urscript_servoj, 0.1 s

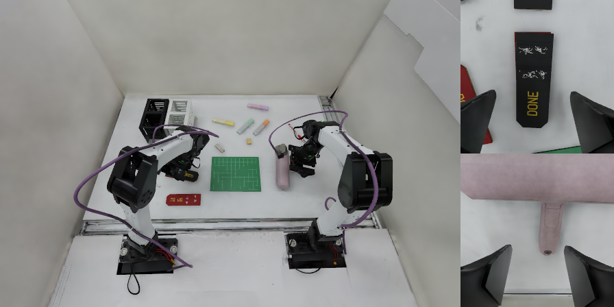R joints -1 98 67 -62 -11 -81, 284 -306 66, -3 19 -98, 99 -15 -5, 62. L joints -31 110 78 -69 -34 -107, 309 208 59, 14 57 -81, 97 -26 -2, 88. Camera -110 19 852, 52 -3 -85, -4 -100 0
servoj([-0.0116, 1.7032, 1.1767, -1.0793, -0.1950, -1.4198]) # right
rq_move(75) # right
servoj([-0.5426, 1.9208, 1.3613, -1.2021, -0.5896, -1.8678]) # left
rq_move(2) # left

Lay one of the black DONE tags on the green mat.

servoj([-0.0074, 1.6687, 1.2222, -1.1247, -0.1051, -1.4056]) # right
rq_move(0) # left
